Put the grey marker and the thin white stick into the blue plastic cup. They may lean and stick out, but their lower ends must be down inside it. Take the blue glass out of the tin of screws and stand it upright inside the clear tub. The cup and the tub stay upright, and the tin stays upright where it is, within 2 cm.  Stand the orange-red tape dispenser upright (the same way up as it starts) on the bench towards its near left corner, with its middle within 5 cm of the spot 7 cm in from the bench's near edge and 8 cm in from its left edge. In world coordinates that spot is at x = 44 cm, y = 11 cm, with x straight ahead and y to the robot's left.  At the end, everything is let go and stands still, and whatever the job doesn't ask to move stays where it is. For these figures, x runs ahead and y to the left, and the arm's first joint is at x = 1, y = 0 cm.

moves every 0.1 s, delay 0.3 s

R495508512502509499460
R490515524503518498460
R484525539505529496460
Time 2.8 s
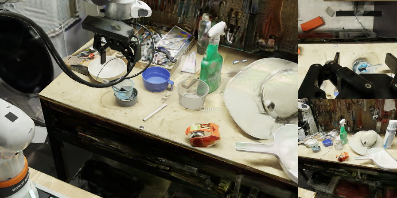C540 R474679497491599487412498547088e397588423

R480531548505535495470
R479535552505539494480
R479536552505540493490
R481535546504537493500
R484533540504533494500
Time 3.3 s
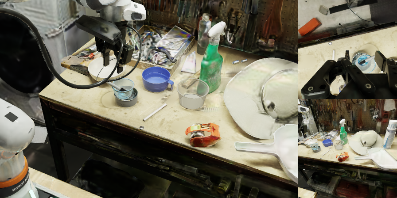C540 R469686510493600494430500572044e398588426

R489529528503525496500
R493526519503519498500
R497517510502512499500
R500509504502507499500
R501503502501504500500
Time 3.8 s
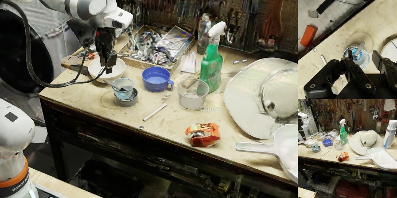C540 R463698524499600498460501592044e399587433

R500501501501503500500
R500500501501503500500
hold
hold
hold
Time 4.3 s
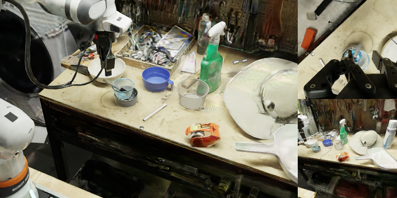C540 R463700525499600499465501594044e400587435

hold
hold
hold
R499511499
R500519499500502500500
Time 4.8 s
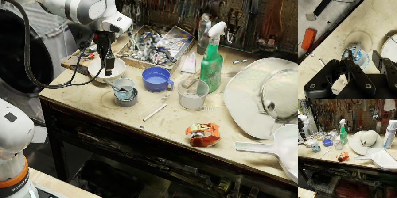C540 R463700526499600499467500594044e400587436

R500522498
R500523499
R500521500500502500500
R501518501
R501515501
R501512500
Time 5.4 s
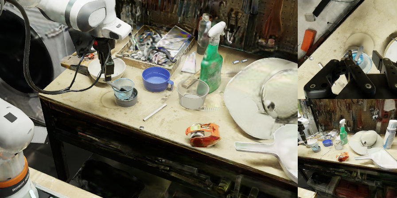C540 R463706525500600500469500595044e401587437

R501510500
R500510500500501500500
R500510501
R500509501
R500506501
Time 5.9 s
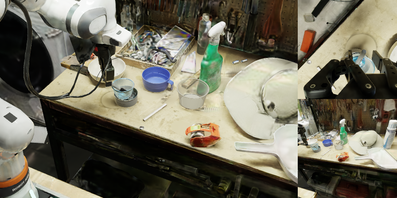C540 R463711525500600500470500595044e403587439

R501504501
R501502501
hold
hold
R500501501499500500460
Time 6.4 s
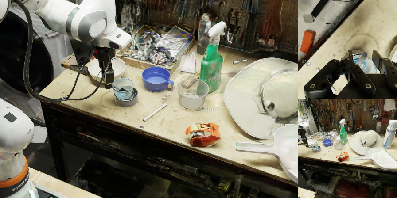C540 R463713525500600500471500596044e404588440

R500501501499500500460
R500500501500500500460
R501500501500500500469
R501499501500500500480
R501499501500500500490
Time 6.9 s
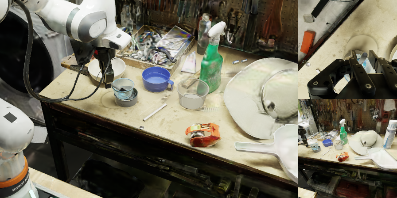C540 R463713525500600500471500596020e404588441

R501499501500500500490
R501499501500500500490
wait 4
R501491500
R501482500
R500465499
R499450497
R504437500499500499490
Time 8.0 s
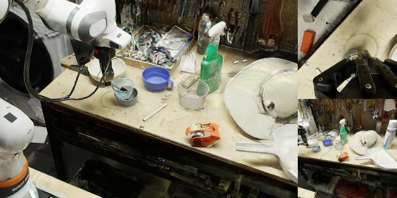C540 R464712526500600501471499596010e403588440

R510430503500499498490
R526443512501498495490
R540460520501498493490
R552482526501497492490
R559498530500496492490
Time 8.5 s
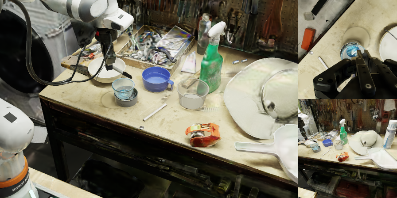C540 R467693530502600503471498596010e401587437

R561518533499496492490
R560532535499495493490
R548542529499495495490
R538547523499496497490
R528540515499496498490
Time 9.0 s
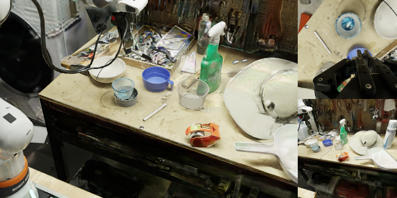C540 R485690540512599506470498595010e407589445

R521530510499496498490
R514515506499496498490
R509505502499496498490
R506498500499497498490
R505496499499497498490
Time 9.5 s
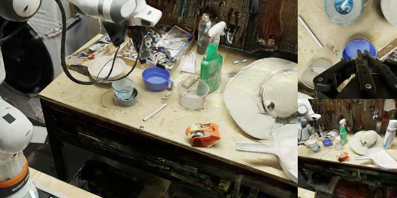C540 R495705546514599506469499595010e417592456

R504497498499497498490
R503498497499497498490
R502498497499497499490
R502498498
R501499499
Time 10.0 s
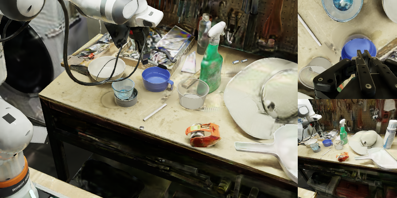C540 R496705547515599506468499595010e418593458

R500499499
hold
hold
hold
hold
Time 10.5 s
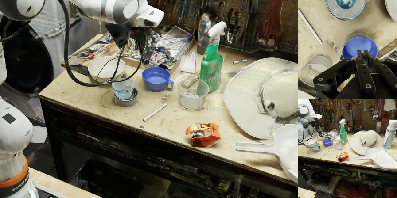C540 R497705546515599505466500594010e418593458

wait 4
R498512499
R498522499
R498526499
R499531499
R500530500
R500528500
R500524500
R500520500
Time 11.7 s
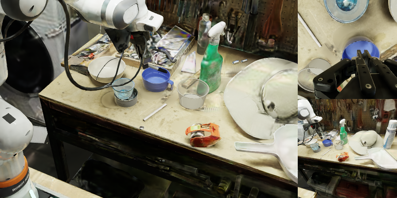C540 R496711546515599505465500594010e420594459

R500515500
R500513500
R499513500
R499515500
R499516500
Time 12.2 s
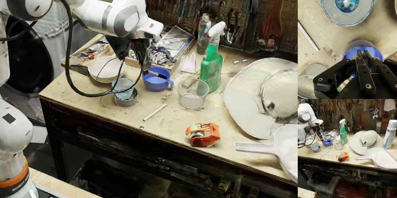C540 R496716546515599505465500594010e422595462

R499514500
R500511500
R500509500
R500507500
R500506500
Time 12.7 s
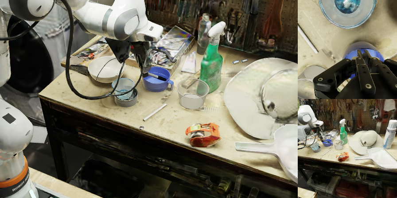C540 R496719546515599505464500593010e422595462

R499506500
R499506500
R499505500
R499503500
hold
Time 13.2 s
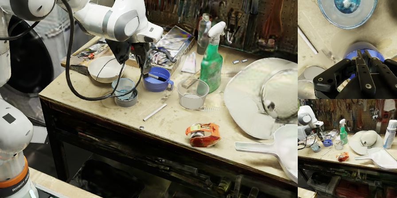C540 R496720546515599505465500594010e423596463

hold
hold
hold
hold
hold
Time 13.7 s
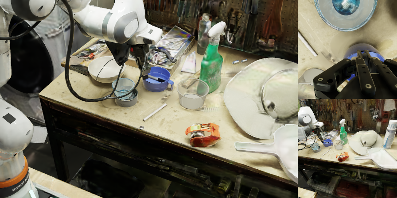C540 R496721546515599505466500594010e423596463

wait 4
R500498500500500500514
R500498500500500500514
R499480499499500500514
R497461499499500500505
R475455494491499502500
R453457488483498504500
R439470486479497504500
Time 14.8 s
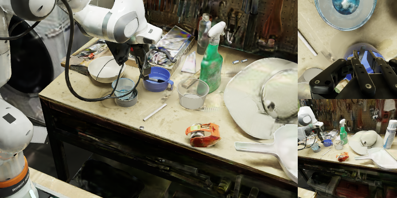C540 R496719546516599506466500594024e421595462

R435483486478497504500
R447493488481498503500
R461498489484498503500
R480499493490499502500
R492499496494500501500
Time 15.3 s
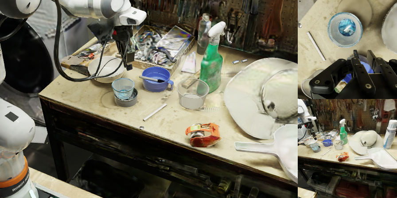C540 R476708542512598485462519591024e415592458

R499498498496501501500
R501498499497501501500
hold
hold
hold
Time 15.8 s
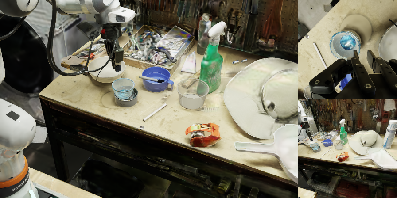C540 R471708540511597478461525589024e413592459

R500501502
R500502502
R500503502
R500502501
hold
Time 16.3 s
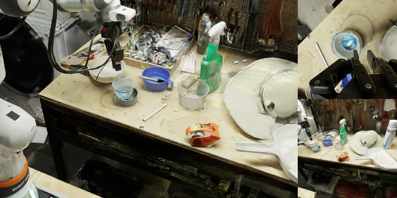C540 R471707540510597476461526588024e414592459

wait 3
R500510497
R502519495
R502523494
R503527494
R503526494
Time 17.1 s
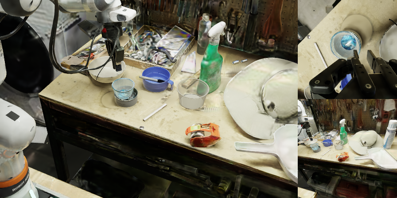C540 R472709540510596475461527588024e415593461

R503523494
R503519495
R503516495
R503514495
R503513495
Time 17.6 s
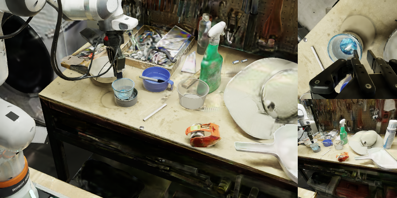C540 R472717539508596474462527588024e417594463

R503513495
R503513495
R503510496
R502508497
R502505497
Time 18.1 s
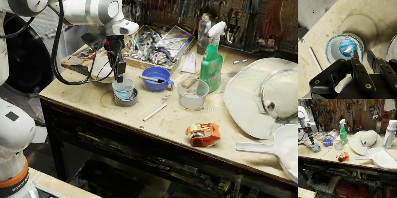C540 R473720538509596474462527588024e418595464

R502504497
R502504497
R502504497
R501503497
R499502497
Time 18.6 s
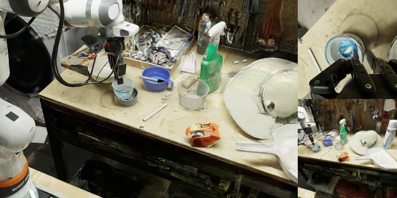C540 R473721538509596475461527588024e418595464

R498499498
R498497499
R498496500
R499496500
R499497499
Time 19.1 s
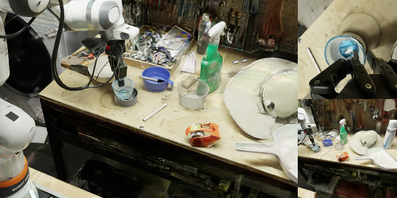C540 R473723537510597476461526588024e418595464

hold
hold
hold
hold
hold
